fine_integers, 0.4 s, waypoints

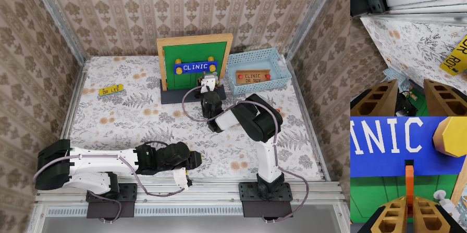R 468 -80 149, 100 8 0, 8 -100 -1, 5. L 100 -25 125, 29 -65 -70, 13 75 -65, 38. Camera -181 22 950, 49 3 -87, 0 -100 -3
46843,-7992,14928,-21767,-815,-21785,525,9994,-2531,12521,250,26265,-10075,3751

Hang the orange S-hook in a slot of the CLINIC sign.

47025,-7886,15316,-21711,-765,-21820,0,9999,-2547,12541,248,26262,-10083,3830
